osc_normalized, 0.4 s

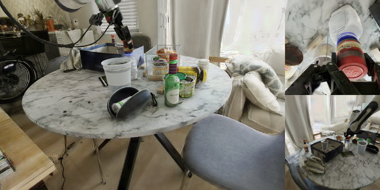R 636 -139 165, 33 -18 -93, 48 88 0, 45. Camera 93 -643 277, 69 56 -46, 61 -79 -6

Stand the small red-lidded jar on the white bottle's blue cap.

[-0.002, 0.002, -0.002, -0.007, 0.009, -0.006, -0.71]
